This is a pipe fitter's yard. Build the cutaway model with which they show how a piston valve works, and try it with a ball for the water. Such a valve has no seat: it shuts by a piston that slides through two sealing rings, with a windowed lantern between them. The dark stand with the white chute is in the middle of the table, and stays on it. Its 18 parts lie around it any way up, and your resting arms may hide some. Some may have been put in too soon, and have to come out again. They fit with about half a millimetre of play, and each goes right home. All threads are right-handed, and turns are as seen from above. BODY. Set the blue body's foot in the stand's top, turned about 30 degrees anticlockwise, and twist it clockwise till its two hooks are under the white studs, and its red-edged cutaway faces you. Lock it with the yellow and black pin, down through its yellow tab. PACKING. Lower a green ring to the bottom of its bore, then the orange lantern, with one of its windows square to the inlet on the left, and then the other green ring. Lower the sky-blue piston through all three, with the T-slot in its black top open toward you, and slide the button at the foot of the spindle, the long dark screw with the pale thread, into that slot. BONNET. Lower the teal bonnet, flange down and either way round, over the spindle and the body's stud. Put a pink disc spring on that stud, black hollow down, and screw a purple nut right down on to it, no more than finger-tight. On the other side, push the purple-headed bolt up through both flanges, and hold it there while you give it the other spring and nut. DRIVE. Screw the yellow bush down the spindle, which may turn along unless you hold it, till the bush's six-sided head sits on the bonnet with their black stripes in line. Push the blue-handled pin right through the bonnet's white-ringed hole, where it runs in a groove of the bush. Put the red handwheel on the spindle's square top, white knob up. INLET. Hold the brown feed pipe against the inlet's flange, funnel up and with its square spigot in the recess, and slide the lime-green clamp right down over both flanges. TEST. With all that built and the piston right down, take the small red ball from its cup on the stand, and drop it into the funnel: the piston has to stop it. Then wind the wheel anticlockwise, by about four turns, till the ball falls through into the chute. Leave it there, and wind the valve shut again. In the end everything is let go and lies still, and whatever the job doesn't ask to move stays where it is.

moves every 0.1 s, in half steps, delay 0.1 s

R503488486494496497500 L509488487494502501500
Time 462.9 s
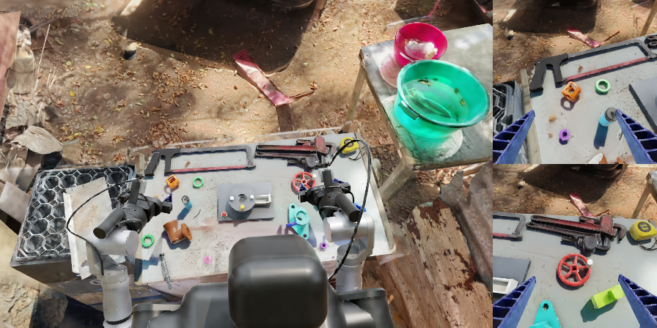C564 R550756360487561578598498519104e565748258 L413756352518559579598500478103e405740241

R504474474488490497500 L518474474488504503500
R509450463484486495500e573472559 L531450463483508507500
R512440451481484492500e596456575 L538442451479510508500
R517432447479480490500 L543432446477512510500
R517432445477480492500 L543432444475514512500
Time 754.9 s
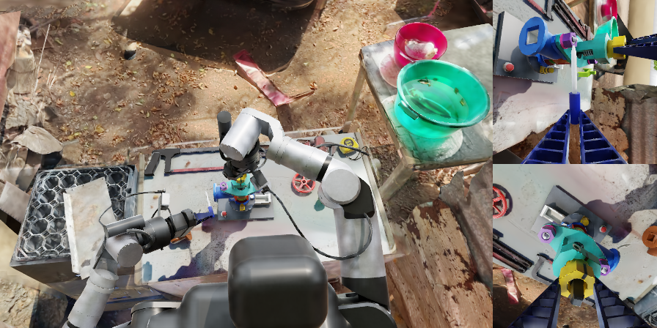C564 R484738355499600500412499453038e541665315 L463744326573548549548413514013e386721235

R502504498500584500490
R502504500498584500490
R500502500498548500490
R504502504502510496490
hold
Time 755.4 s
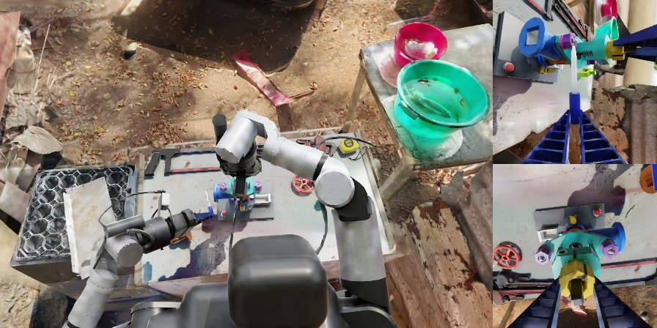C564 R484738355499600499400499504038e539661313 L463744326573548549548413514013e386721235

hold
hold
hold
R500502500500500500514
R500502500500500500514
R500502500500500500511
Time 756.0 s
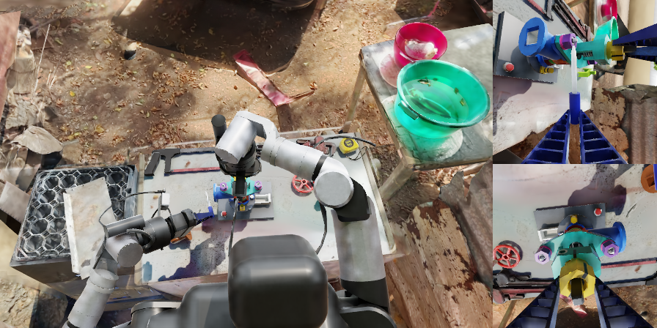C564 R484738355499600500400499504049e538661313 L463744326573548549548413514013e386721235

hold
hold
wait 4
R500500500500458500500
R500500500500416500500
R500498500500404502500
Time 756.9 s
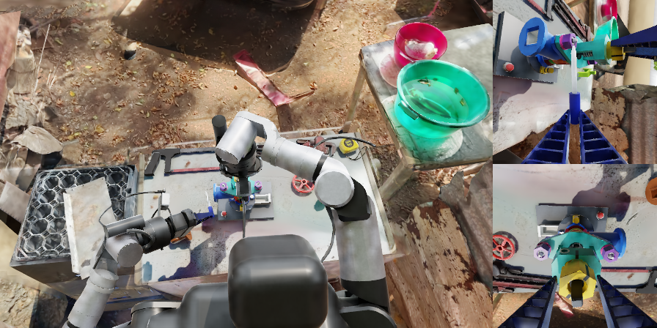C564 R484738355500600500404500472051e539662314 L463744326573548549548413514013e386721235

R500498498500402502500
R502498500500402500500
R502498500500404500500
R500500500500404502500e499528506
R500500500500404502500e495528506
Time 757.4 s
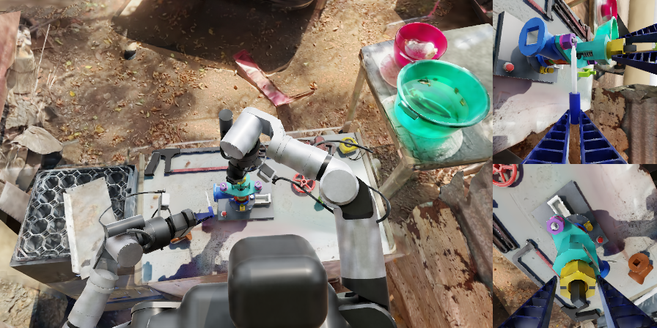C564 R484738355500600500466500406051e540665315 L463744326573548549548413514013e386721235

R498500498500404502500
R498498500502404500500
R500498500500404500500
R500498502500404500500
R502498504500406500500
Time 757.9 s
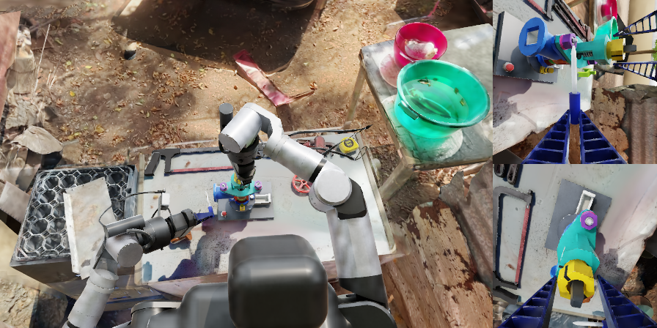C564 R484738354499600500556500417051e535670315 L463744326573548549548413514013e386721235

R500498502500406500500
R500496502500404502500
R500496502502404502500
R500496502502404500500
R500496500502404500500
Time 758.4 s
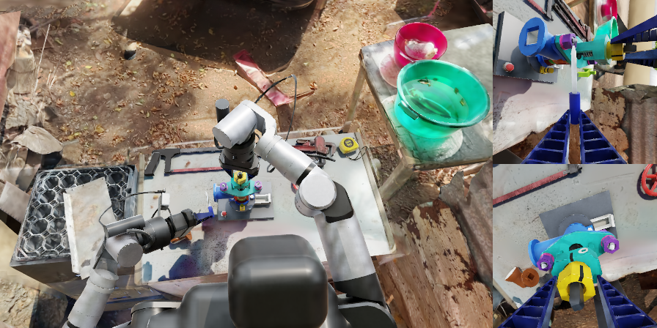C564 R484739355499600499600501495051e528671313 L463744326573548549548413514013e386721235

R500496500502404500500
R502496500500402500500
R498496498500402500500
R500496502502404500500
R500496500502404500500
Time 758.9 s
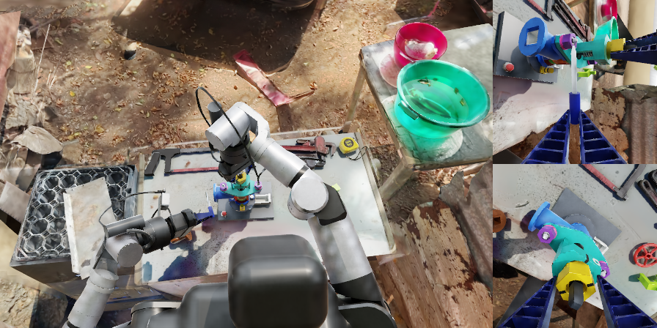C564 R484738354499600499564501577051e525671311 L463744326573548549548413514013e386721235

R500496500502402500500
R500498500502402500500
R500500500500402500500
R500500500500402500500
R500500500502402500500
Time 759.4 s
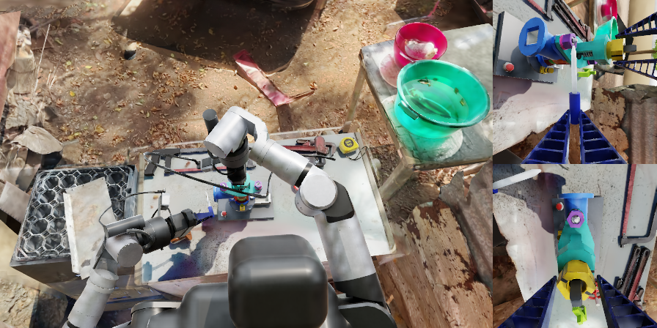C564 R484738355500600499477501597051e530670313 L463744326573548549548413514013e386721235

R500498500502444500500
R500500498500488500500
hold
hold
R500498500500500500475
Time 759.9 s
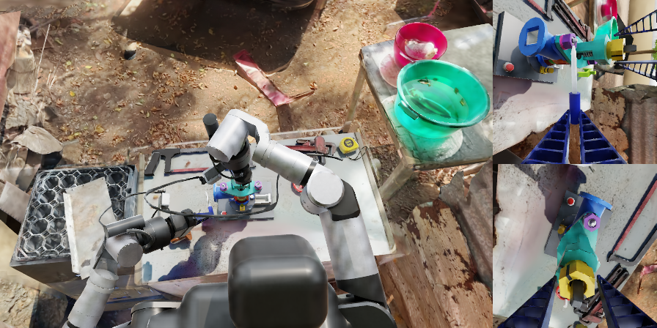C564 R484738354500600500454500589051e532670314 L463744326573548549548413514013e386721235

R500498500500500500475
R500498500500500500486
R500498500500500500489
R500498500500546500489
R500498500500590500489
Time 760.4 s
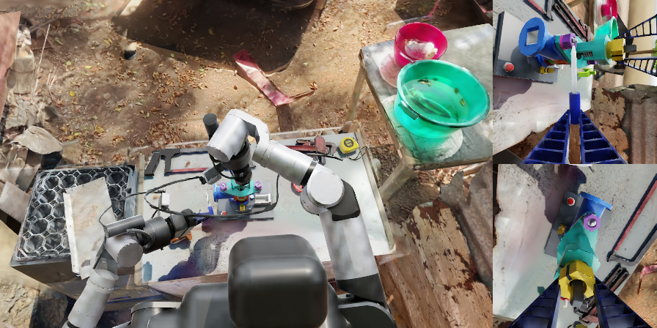C564 R484738354499600500467500594038e531670313 L463744326573548549548413514013e386721235

R500500500498604500490
R500500500498604500490
R500500502500604500490
R500500502500604500490
R500500500498604500490
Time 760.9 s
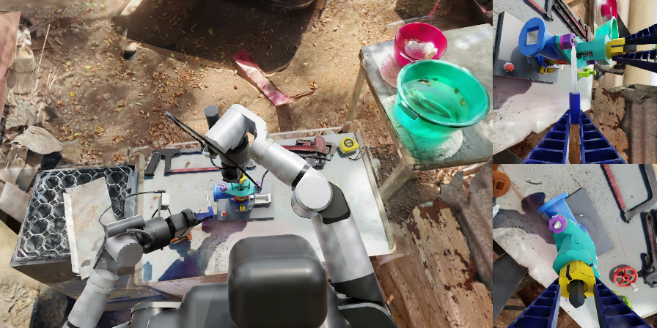C564 R484738355499600500561501579038e526670312 L463744326573548549548413514013e386721235

R500498500498604500490
R500498500500604498490
R500500500500604498490
R500500502500604500490
R500502500498604502490
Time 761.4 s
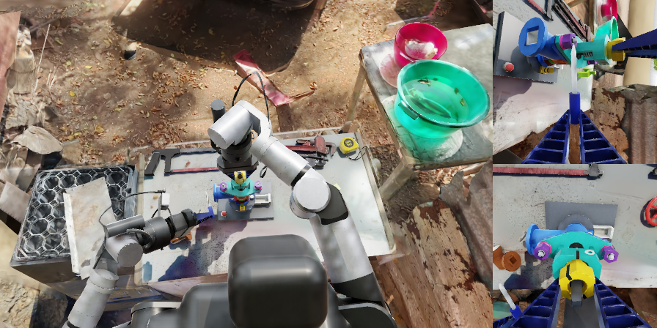C564 R484738355500600500600500491038e527670312 L463744326573548549548413514013e386721235

R500502500498602500490
R500504500500602500490
R500504500500602500490
R502504498498604500490
R500506498498604500490
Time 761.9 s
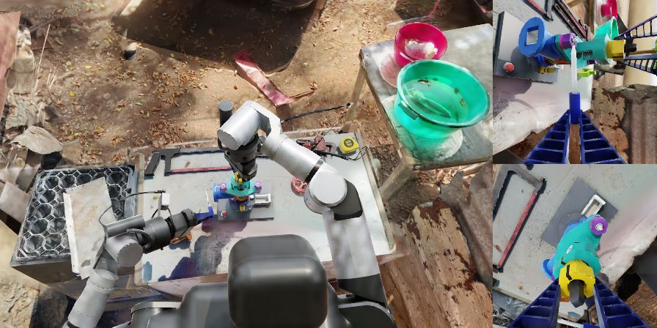C564 R484738355499600499547500412038e536669315 L463744326573548549548413514013e386721235

R500506498500602498490
R502506498500602498490
R502506498500602500490
R502506500498602500490e514506503
R500506500498600498490e504510502
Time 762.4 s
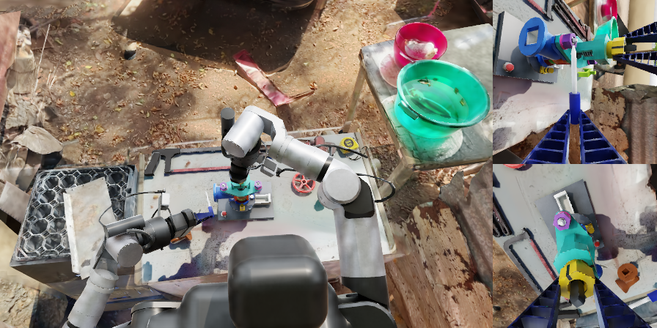C564 R484738355499600500451499413038e542667316 L463744326573548549548413514013e386721235

R500508498498602498490
R500508496500602498490
R502508498500602498490
R502508498498602500490
R500508498498558498490
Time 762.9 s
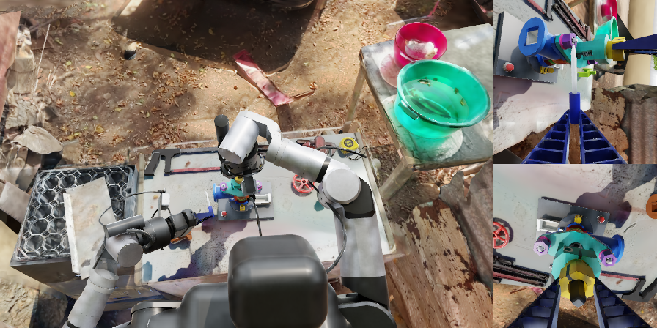C564 R484738355498600500400498493038e541667315 L463744326573548549548413514013e386721235

R502508500500512498490
R502508498
R502508498
R502508498
R502508498
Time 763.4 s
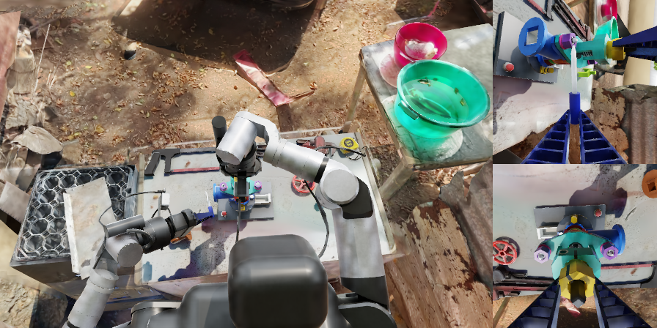C564 R484738355499600500400499498038e540666315 L463744326573548549548413514013e386721235

R502508500
R502508500
R502508498498500500514
R500508498498500500514
R500506500500500500510
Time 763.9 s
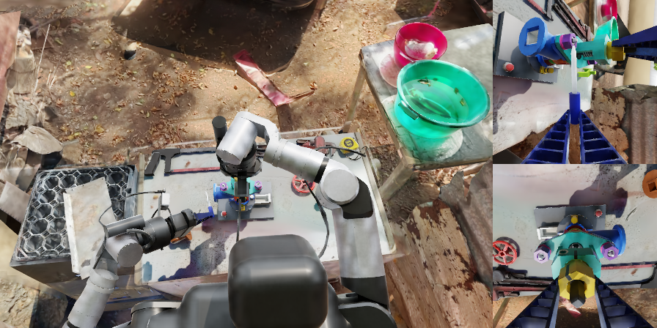C564 R484739354499600499400499498049e540667315 L463744326573548549548413514013e386721235

hold
hold
hold
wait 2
R500498500500458500500
R500498500500414500500
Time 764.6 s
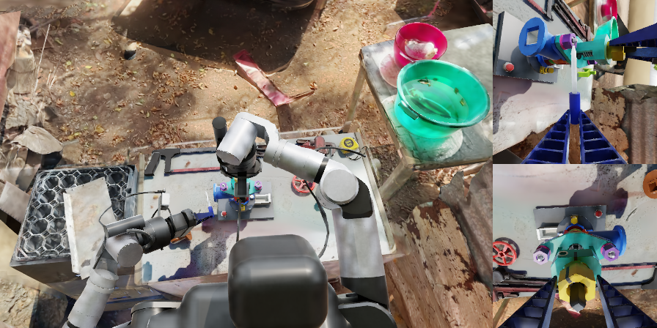C564 R484739355499600500401499484050e541667315 L463744326573548549548413514013e386721235

R500500500500402500500
R500500498500404500500
R500500500500404500500
R500498500500402502500
R498500498500402502500
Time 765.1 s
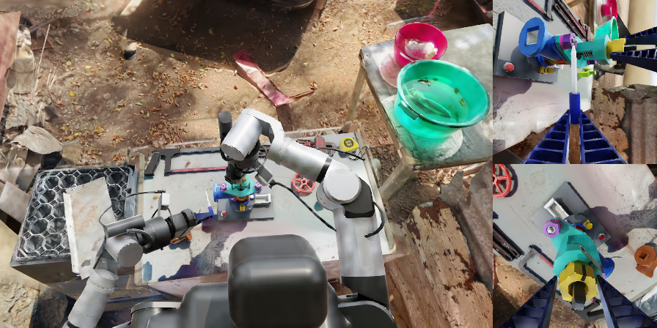C564 R484739355499600500455500411050e541669316 L463744326573548549548413514013e386721235

R498500498500404500500
R498500498500404500500
R498498500500404502500e478514498
R498498500500404502500
R496500498500404502500
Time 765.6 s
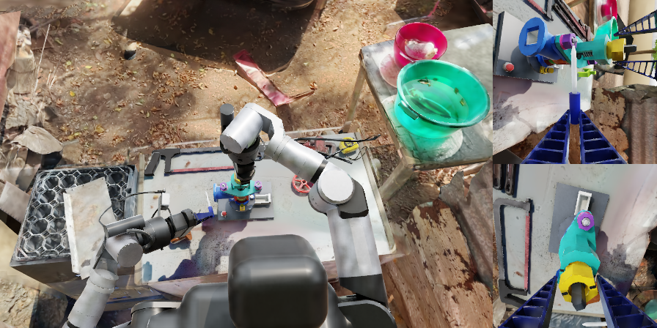C564 R484738355499600500545500411050e536671315 L463744326573548549548413514013e386721235

R498500500500404500500
R498496500500404500500
R498496500500404500500
R498496500502404500500
R498498500502402500500
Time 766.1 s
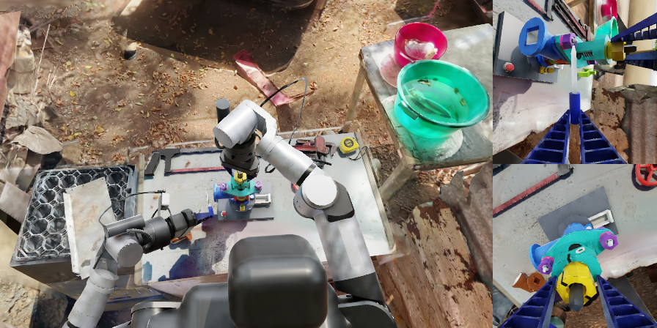C564 R484738355499600499598501482050e528672313 L463744326573548549548413514013e386721235

R498498500500402500500
R498498498500404500500
R500496500502404500500
R500498500502402500500
R500498498500402500500
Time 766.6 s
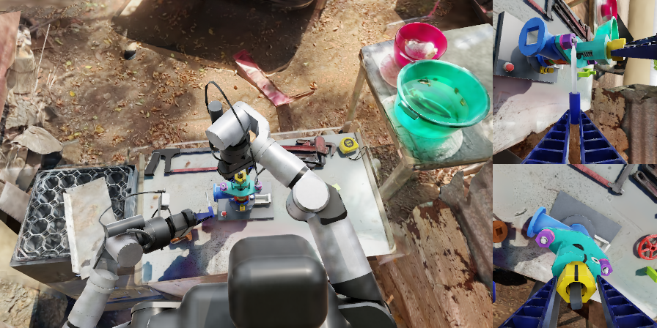C564 R484738355499600500573501568050e525672312 L463744326573548549548413514013e386721235

R500498498500400500500
R500498498502402500500
R500500498502402500500
R498502498500400500500
R498502498500400500500
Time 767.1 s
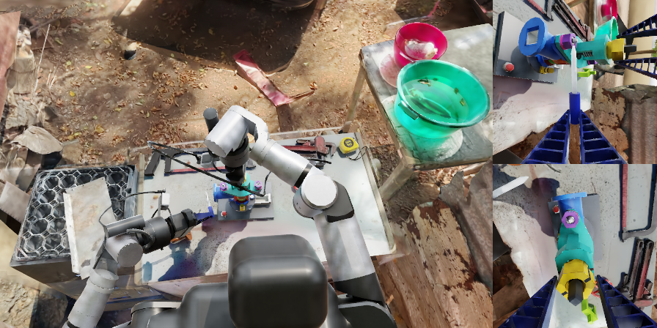C564 R484738355499600499487501599050e530671313 L463744326573548549548413514013e386721235

R498500500502402500500
R498500500502444500500
R498500498500488500500
hold
hold
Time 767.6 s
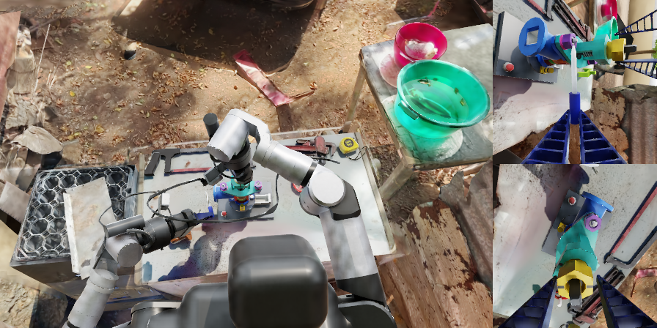C564 R484738355499600500448500585050e533671314 L463744326573548549548413514013e386721235

hold
hold
R500500496500498500476
R500498496500498500476
R500498498500500500486
R500500500500500500489
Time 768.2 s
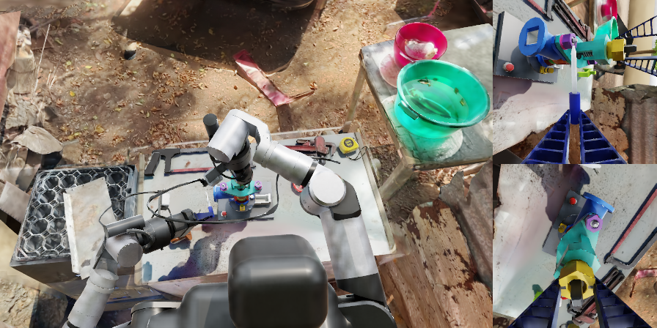C564 R484738354500600500447500585038e532671314 L463744326573548549548413514013e386721235

R500500500500544500489
R500500500498586500489
R500500500498598500490
R500498502500598500490
R500498500500598500490
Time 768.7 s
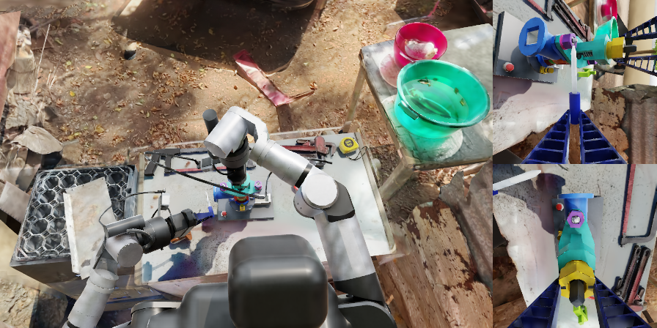C564 R484738355499600499514501599038e528671313 L463744326573548549548413514013e386721235

R500498500500598500490
R500498500498598500490
R500498500498598500490
R500498502500598500490
R500498500500598500490
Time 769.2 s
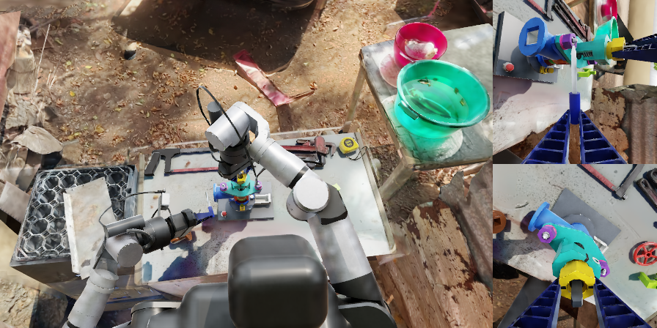C564 R484738355499600500588501547038e525671312 L463744326573548549548413514013e386721235

R500500500500598500490
R500500500498596500490e516494505
R498500500498596500490
R502498504500598498490
R500500500500596500490
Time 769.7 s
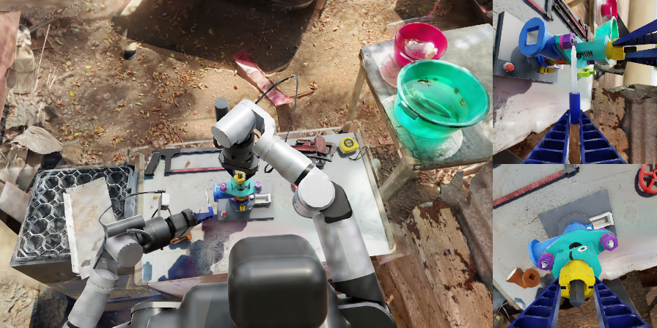C564 R484737355500600499590500456038e530671313 L463744326573548549548413514013e386721235

R500502500500596500490
R500502500500596500490
R500502500500596500490
R500502500500594500490
R500500500500596500490
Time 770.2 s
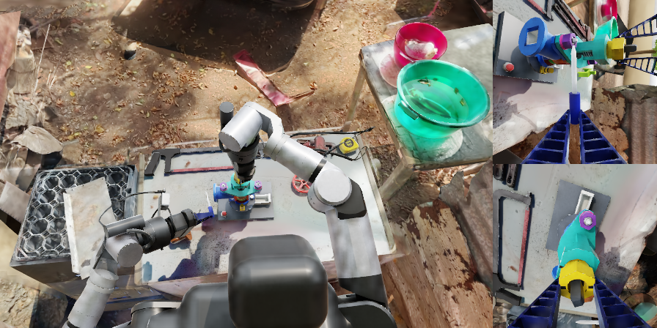C564 R484738355499600499519500402038e538669315 L463744326573548549548413514013e386721235

R500500498500596500490
R500500498500596500490
R500500500500596500490
R500500500500596500490e506504503
R500498500500594498490e500506502
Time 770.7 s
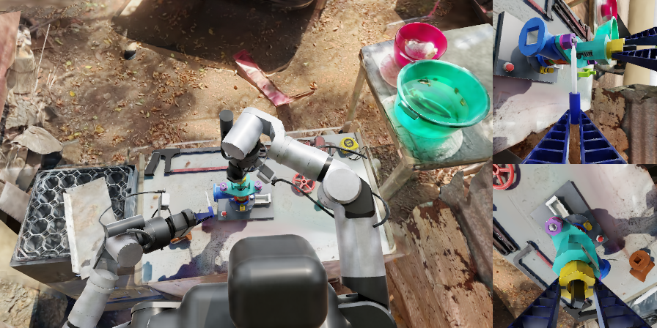C564 R484738355499600500431499427038e542668316 L463744326573548549548413514013e386721235

R498500498498594500490
R500500500500596500490
R500498500500596498490
R498498500500554498490
R500498500500512500490
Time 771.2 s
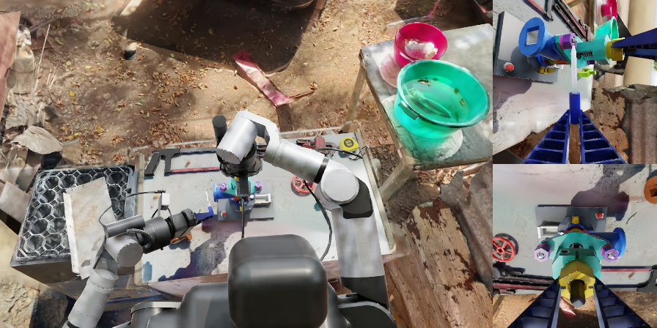C564 R484738354500600499400499497038e540668315 L463744326573548549548413514013e386721235

hold
hold
hold
hold
R500500500500500500514
R500500500500500500514
